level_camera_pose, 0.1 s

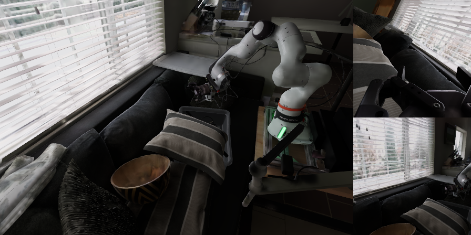R 77 688 1192, -82 -9 -57, -46 -48 74, 88. Camera 1080, 0 59 81, 100 0 0
R519672548418491443454452574088

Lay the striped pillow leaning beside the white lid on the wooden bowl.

R515681551421491440439502580088
